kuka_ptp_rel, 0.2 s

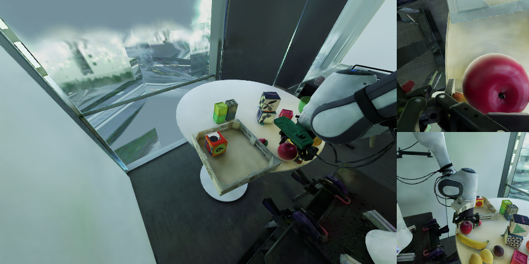R joints 21 5 -27 -159 13 161 97, 374 -63 42, -2 0 -100, 94 -33 -2, 87. Camera 311 446 516, 59 -37 -72, -54 -84 -1

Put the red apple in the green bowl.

PTP_REL {A1 0.18, A2 0.01, A3 -0.14, A4 0.02, A5 0.24, A6 0.05, A7 -0.20}
GRIP(87.6)
